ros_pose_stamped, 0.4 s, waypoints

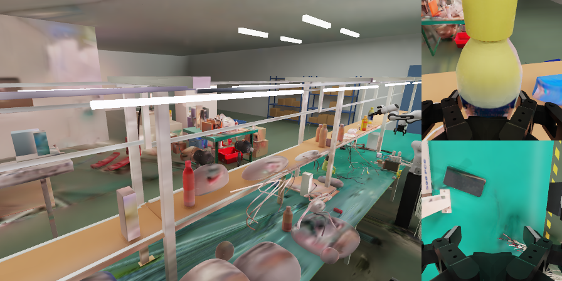R 341 -309 311, 2 0 -100, -100 2 -2, 85. L 637 119 614, 85 -16 -50, -18 -98 0, 65. Camera -288 3945 1160, 73 -63 -27, -66 -75 0
right_pose: {position: {x: 0.3406, y: -0.3091, z: 0.3111}, orientation: {x: -0.702, y: 0.712, z: -0.009, w: 0.008}}
right_gripper: {position: 0.0849}
left_pose: {position: {x: 0.6371, y: 0.1193, z: 0.6145}, orientation: {x: 0.863, y: -0.076, z: 0.498, w: 0.046}}
left_gripper: {position: 0.0645}

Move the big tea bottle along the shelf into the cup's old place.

left_pose: {position: {x: 0.6466, y: 0.2138, z: 0.6129}, orientation: {x: 0.865, y: -0.038, z: 0.500, w: 0.021}}
left_gripper: {position: 0.0251}
